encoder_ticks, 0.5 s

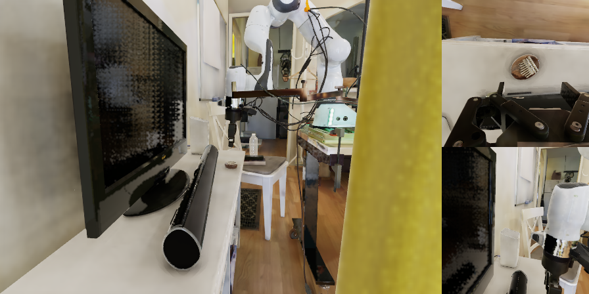R joints -4 36 17 -132 -52 165 61, 464 169 107, 5 -1 -100, 0 100 -1, 87. Camera 403 1216 319, 10 -97 -21, -99 -10 0
1998,2454,2240,546,1456,3921,2739,87

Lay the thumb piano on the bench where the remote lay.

1943,2384,2296,491,1509,3902,2685,88
